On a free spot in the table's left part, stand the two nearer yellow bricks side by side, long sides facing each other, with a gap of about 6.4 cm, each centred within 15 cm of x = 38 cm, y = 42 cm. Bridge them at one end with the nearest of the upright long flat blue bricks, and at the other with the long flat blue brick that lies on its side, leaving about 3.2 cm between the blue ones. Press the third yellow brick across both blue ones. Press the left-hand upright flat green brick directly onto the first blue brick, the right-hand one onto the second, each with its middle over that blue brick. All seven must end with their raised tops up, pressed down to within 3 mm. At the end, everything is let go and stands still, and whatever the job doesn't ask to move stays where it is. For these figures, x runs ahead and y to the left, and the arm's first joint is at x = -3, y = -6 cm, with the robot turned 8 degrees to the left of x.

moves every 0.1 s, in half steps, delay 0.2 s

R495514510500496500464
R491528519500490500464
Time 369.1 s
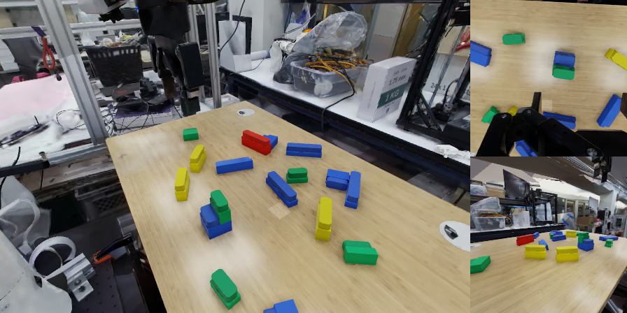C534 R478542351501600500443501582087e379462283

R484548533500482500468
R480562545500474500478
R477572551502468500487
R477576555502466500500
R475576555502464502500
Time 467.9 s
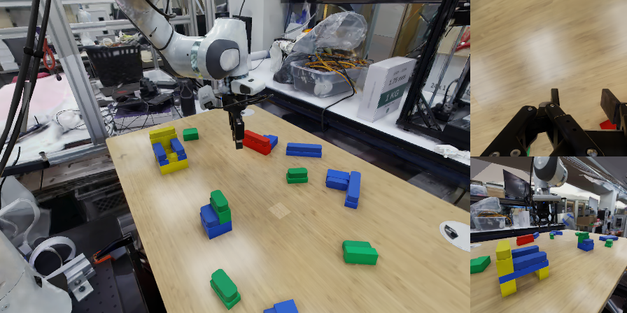C534 R505602416502600498484502599051e439476337

R587518475504506504500
R585518476504506506500
R583516476504506506500
R583516476504506506500
R585516476504506506500
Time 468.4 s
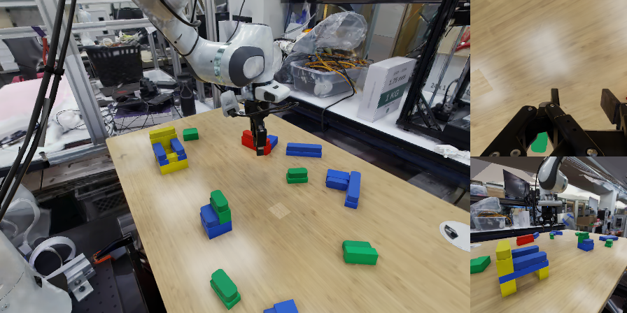C534 R521605410503600499490501600051e446480337

R585516476502504506500
R579516478502504506500
R559512487504502506500
R550512489504502506500
R542508492504500506500
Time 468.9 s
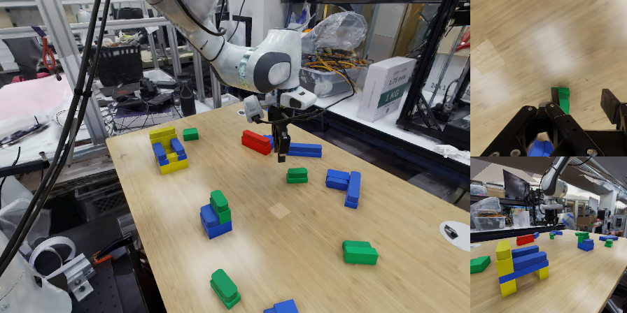C534 R536607404502600499495502600051e452486338

R540506492
R536506492
R532506492
R526506495
R522504497504500504500
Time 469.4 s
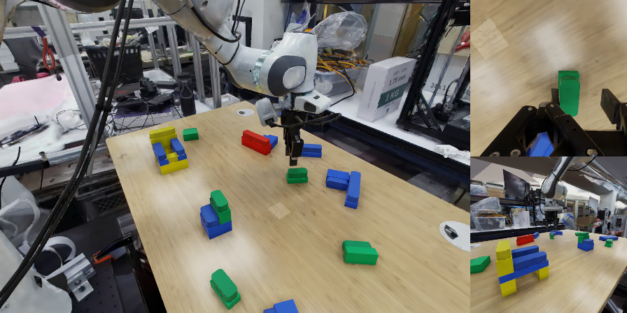C534 R543608401502600499497501600051e456490338

R520504497
R518502495
R516502495504498504500
R512502497504498506500
R506500498504498506500
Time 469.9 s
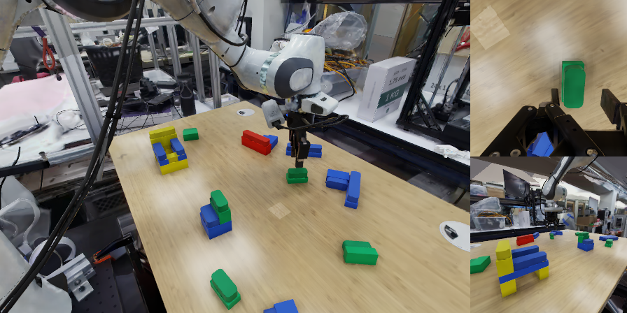C534 R547609400502600499498501600051e458492338

R504500500504498506500
R500500500504496504500
R500500500504496504500
R500500500504496504500
hold
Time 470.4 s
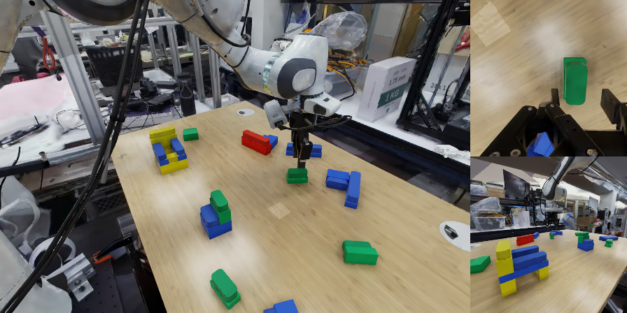C534 R548609400502600499498501600051e459493338

R502518500
R500536500
R500552502
R502558504
R506554506
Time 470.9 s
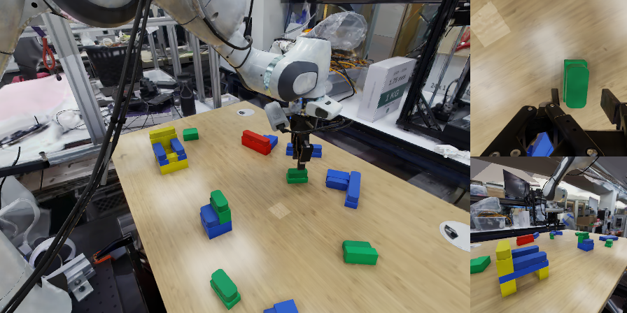C534 R547613399499600500496500600051e460494338

R508544508
R510526507
R511520509
R509516510
R508518508
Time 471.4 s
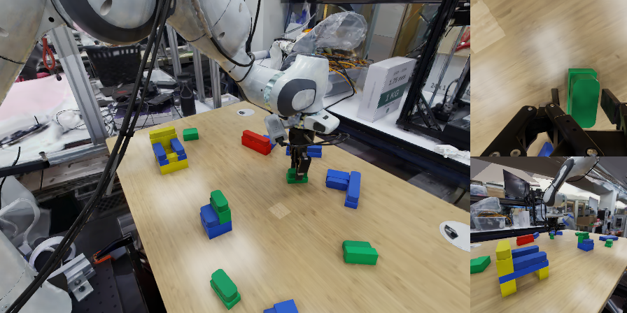C534 R547621399498600499496501600051e462498340

R506520508
R506522508
R506520508
R506514508
R506508508
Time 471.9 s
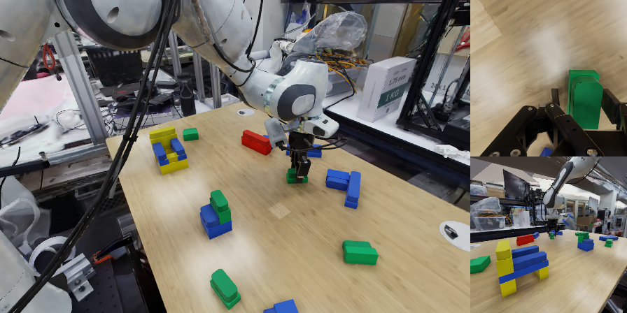C534 R547624399498600499496501600051e462500340

R506504508
R506502508
R504502506
R502502504
hold
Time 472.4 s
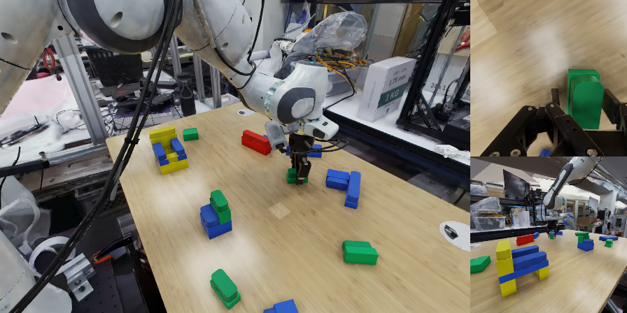C534 R548625400500600500496500600051e463501341

hold
hold
hold
hold
hold
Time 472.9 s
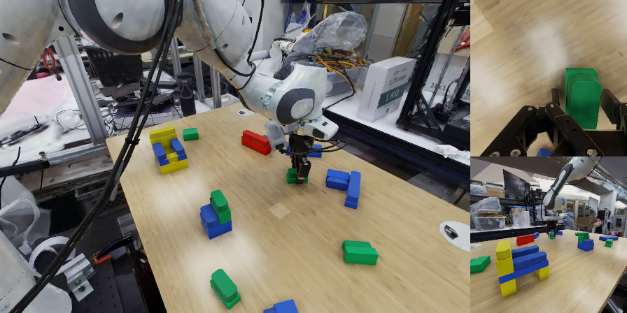C534 R548625401500600501496499600051e463501341

R498500498500502500460
R498500498500502500460
R498500498500502500460
R498500498500502500462
R498500498500502500469
R498500498500500500469
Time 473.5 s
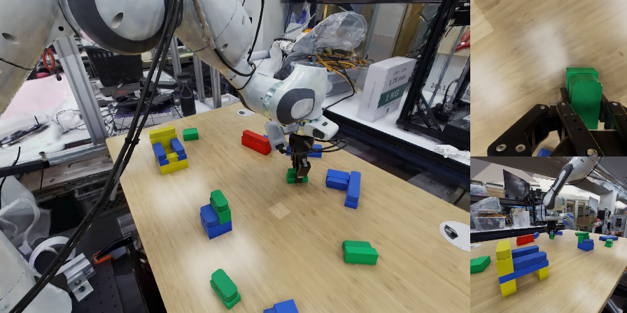C534 R548625400500600501496499600031e463501341

R498500498500500500469
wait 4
R484482493
R469464486498496500490
R443452491498486500490
R426442500498476500490
R412442509498466500490
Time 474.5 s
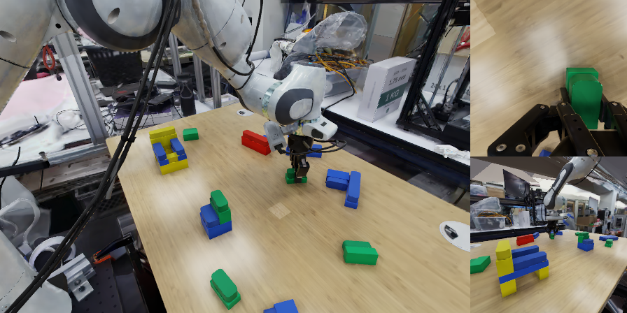C534 R546624400500600501496499600031e461498340

R407446513498458500490
R409452513498454500490
R411456513498450498490
R414458511498448498490
R414460511498446496490
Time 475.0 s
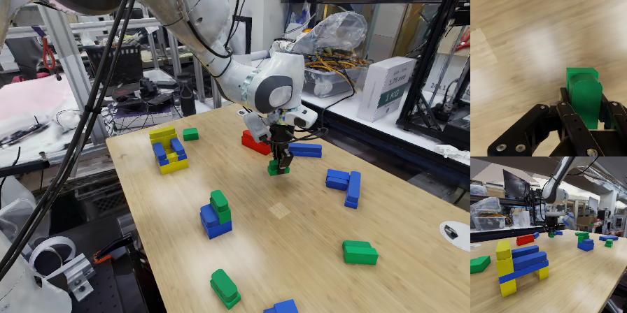C534 R530617404499600501474498597031e454488339

R412460511498444496490
R410460509498444496490
R408460507498442496490
R408460507498440496490
R408460507500440496490
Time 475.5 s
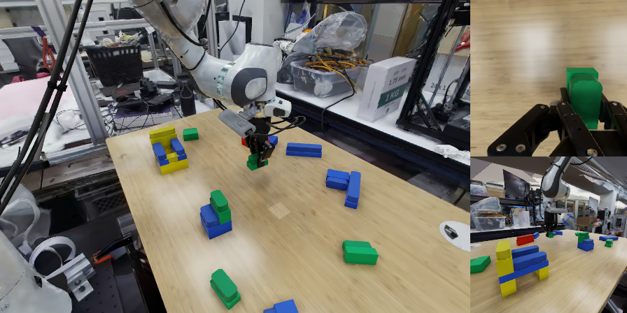C534 R513613408499600501445498584031e447481337

R410460507500438496490
R412460507500438496490
R414460507498438494490
R414460509498438494490
R416460508500438494490
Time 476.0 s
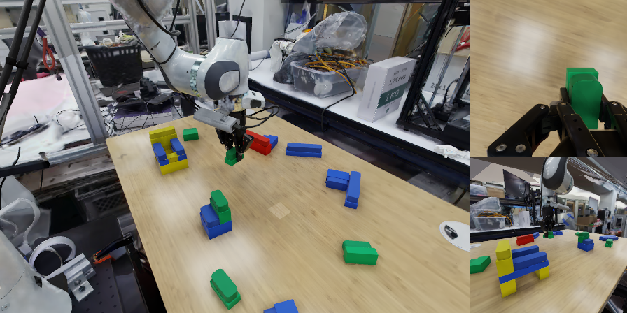C534 R495610411498600501420497559031e440475334

R416460510500438494490
R418460510500438494490
R418460510500438494490
R419460512500440494490
R419460514500440494490
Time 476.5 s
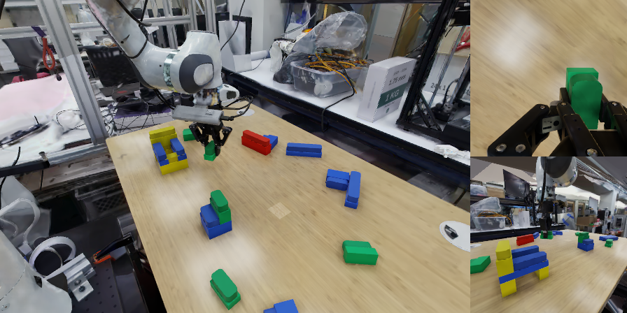C534 R477606414497600501404497527031e433470331

R419460514502442494490
R419460514502442494490
R419460514502444494490
R417462516502446494490
R417464518502448494490
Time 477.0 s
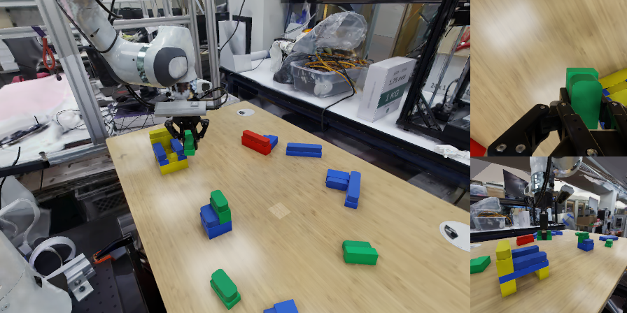C534 R459602417497600500400497493031e426466329

R415470519502452494490
R419474518502454496490
R445478515502466496490
R455488514502472496490
R465494514502474496490
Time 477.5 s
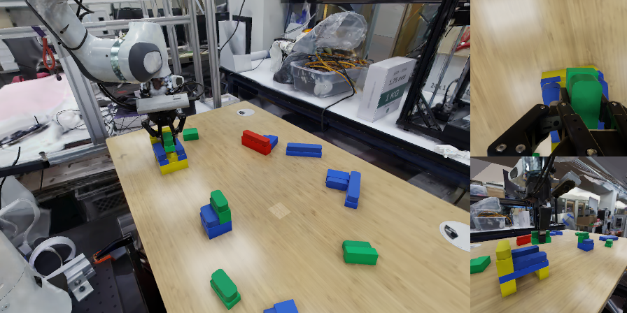C534 R442600420498600500406498467031e420464328

R467498516502476496490
R475498515502480496490
R485504517502484496490
R495508516502488496490
R501512518502490496490
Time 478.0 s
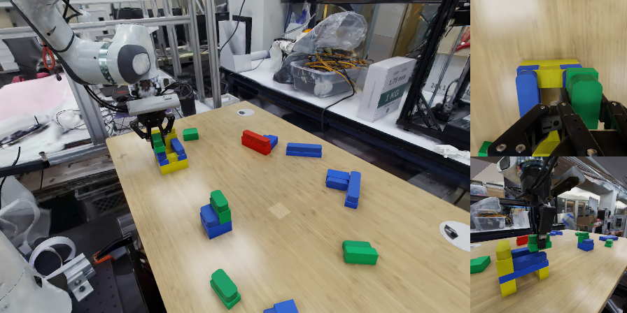C534 R435602420498600499409498458031e419464329

R503514518502492496490
R505514520502494496490
R505510520502496496490
R507506520
R507506520
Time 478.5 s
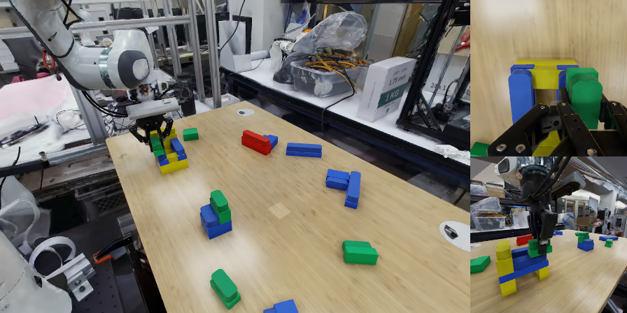C534 R434605420498600499411498455031e420465330

R507502520
R507498520
R509496522
R509496522
R509496520
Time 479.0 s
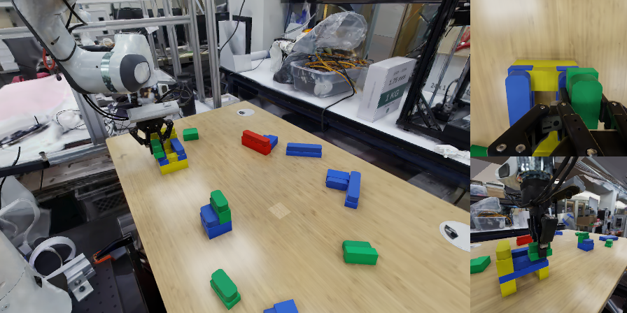C534 R434607420498600499411498455031e421466331

R505496518
R505498516
R505498514
R505498514
R503498510
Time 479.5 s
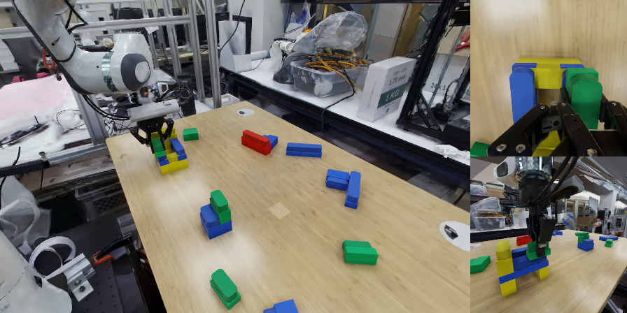C534 R434606421500600500411500454031e421466332

R502498506
hold
hold
hold
hold
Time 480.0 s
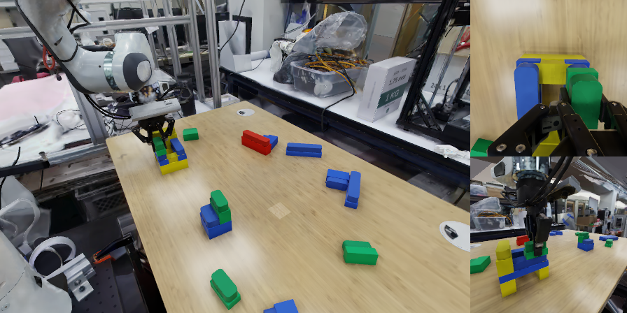C534 R435606423500600501411500454031e422466332

hold
hold
hold
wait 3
R500504504
R503508510
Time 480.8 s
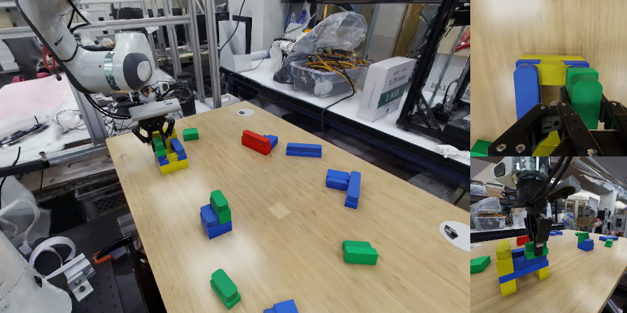C534 R435606422500600500411500454031e422467333

R503514512
R503520514
R501524514
R501526512
R501528512
R501530510
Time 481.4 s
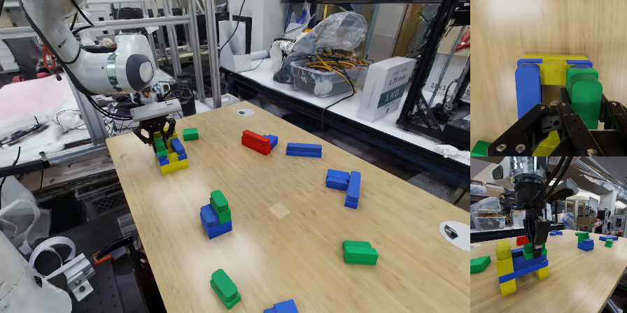C534 R435608424501600499411500454031e423468334

R500532508
R498532508
R498530508
R496532508
R496534506
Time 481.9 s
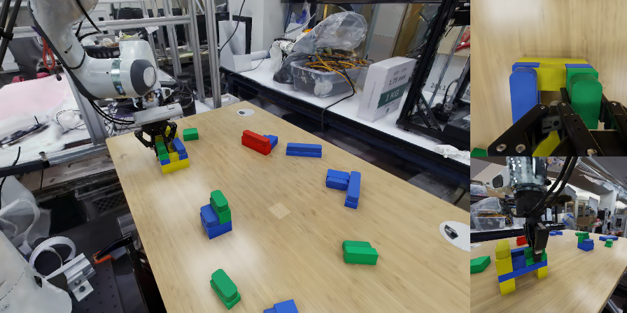C534 R436611423501600498411500454031e425469336

R496540504
R496544502504500504490
R494544502504500506490
R494544502504500506490
R494544502504500506490
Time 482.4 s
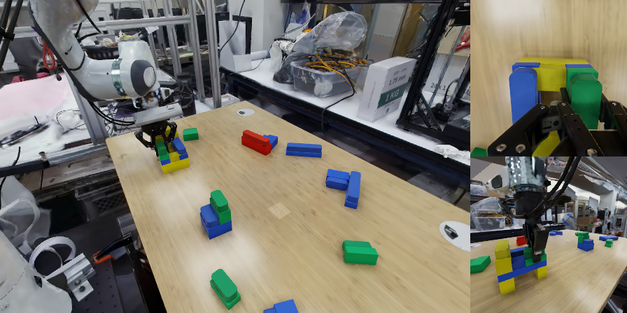C534 R436611424502600498411501454031e425469337

R494544502504500506490
R494544500504500506490
R494544500504500506490
R494544500504500506490
R494544500504500506490
R496522500504500506520
R496500500504500506520
R493482488504500506520
R491462476504500506513
R492436470504498506500
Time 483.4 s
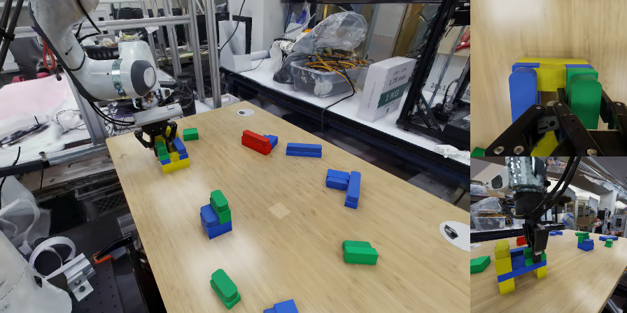C534 R436611424502600498411501454046e424469335

R496416464
R511418443
R522428427
R531448410500494500500
R537462404500492500500
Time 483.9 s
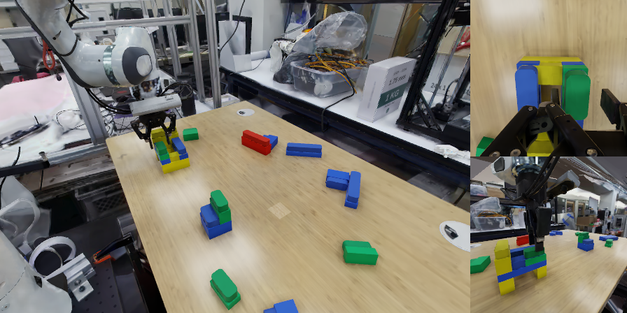C534 R437600421500600500411499455051e419465329

R537476404502492500500
R539482404502492500500
R541486406502494500500
R543488408504494500500
R543490408504494500500
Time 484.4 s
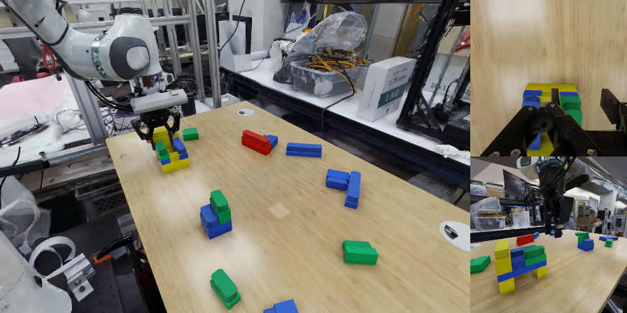C534 R445596407500600498412499453051e412460319

R543492408504492500500
R541494406506492500500
R541494406506492500500
R541494404506494500500
R541494404506494500500
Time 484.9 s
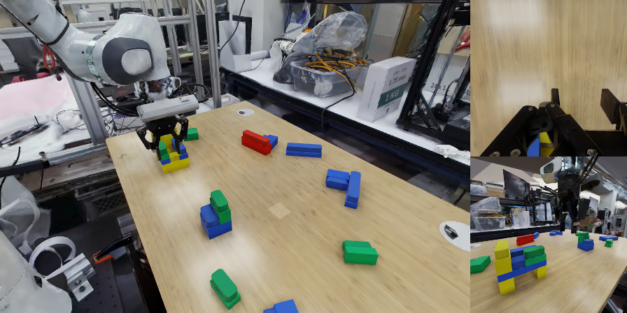C534 R453595391499600497413498450051e407458312

R541494406508494498500
R541494406508492498500
R541496406508492498500
R541496408508492498500
R541496408508494498500
